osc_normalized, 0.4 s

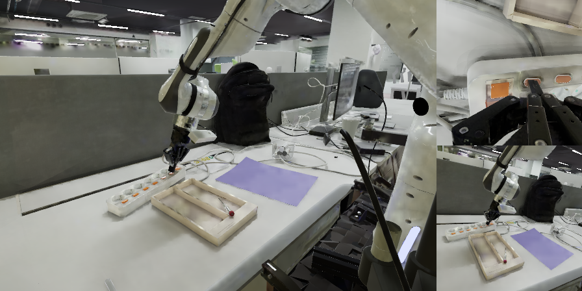R 686 109 62, 15 26 -95, -32 92 20, 0. Camera -6 516 407, 70 -65 -31, -68 -73 0

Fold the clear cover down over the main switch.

[0.277, 0.032, 0.085, -0.223, -0.031, -0.037, 0.99]
